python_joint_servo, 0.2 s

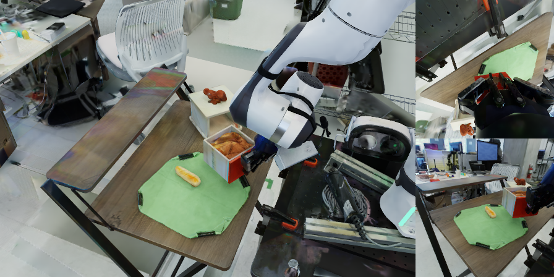R joints 34 14 -9 -146 111 184 -60, 426 77 103, 33 4 -94, 42 89 19, 24. Camera 204 800 874, 33 -67 -66, -90 -44 0
arm.servo_j([0.586, 0.249, -0.155, -2.548, 1.940, 3.213, -1.040])
arm.gripper.move(0.024)

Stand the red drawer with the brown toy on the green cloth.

arm.servo_j([0.763, 0.248, -0.237, -2.531, 2.107, 3.198, -1.225])
arm.gripper.move(0.000)
